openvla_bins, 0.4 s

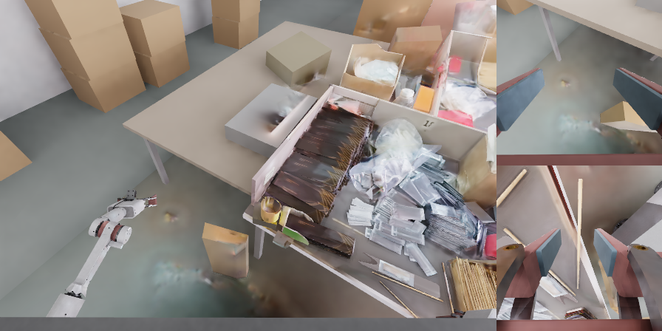R 604 510 752, -11 55 83, -80 45 -40, 40. L -415 126 948, -3 -13 99, 100 -2 3, 78. Base. Camera 955, 0 -66 -75

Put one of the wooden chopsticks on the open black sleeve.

129 131 126 128 129 129 129 128 128 128 128 128 128 255 128 128 128
